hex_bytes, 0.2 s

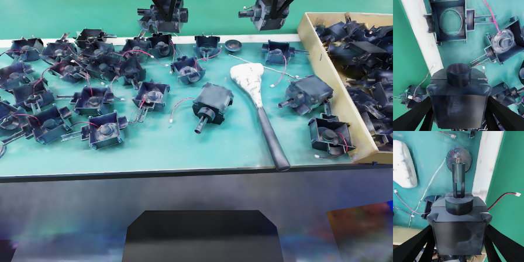R 177 206 462, 0 100 0, -14 0 99, 59. L -60 205 445, -1 100 -1, -13 -1 -99, 59. Base. Camera 316, 0 86 51, 100 0 0

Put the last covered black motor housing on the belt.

7FD8027F77F8801801D1F800800800800800800D2184D7DC800
